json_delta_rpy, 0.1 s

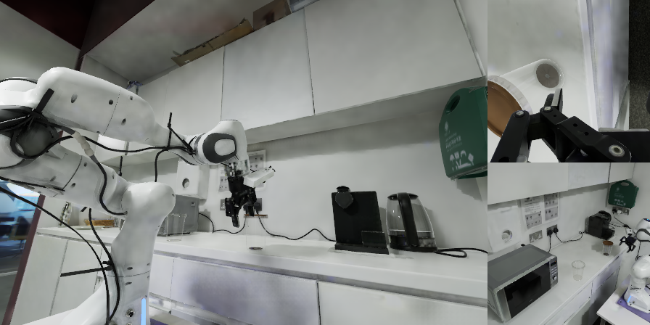R 245 -232 512, 41 5 -91, -91 14 -40, 87. Camera -365 -583 530, 83 49 26, 50 -86 2

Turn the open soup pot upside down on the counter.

{"arm": {"position": {"x": -0.3, "y": 12.2, "z": 4.7}, "rotation": {"roll": -0.9, "pitch": 1.7, "yaw": 1.3}}}
